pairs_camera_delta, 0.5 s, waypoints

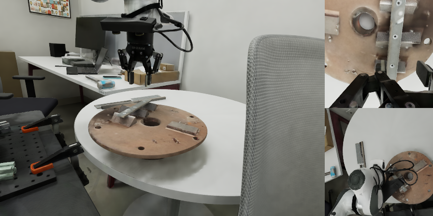R -71 -79 558, -7 93 37, -95 -18 27, 46. Camera 298, 9 -94 -34

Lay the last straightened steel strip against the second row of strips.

position x=-6 y=+8 z=-30 rotation rx=-1.5 ry=+1.7 rz=+1.8 grip=+1
